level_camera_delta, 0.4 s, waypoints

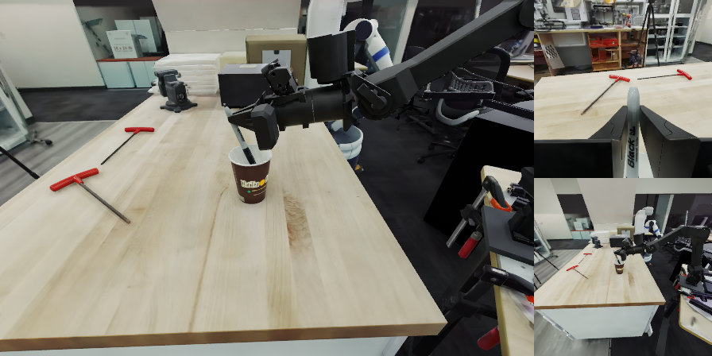R -61 155 428, -96 20 18, 18 0 98, 8. Camera 334, -1 56 83, 100 1 0

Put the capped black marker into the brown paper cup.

R502515500500500500492
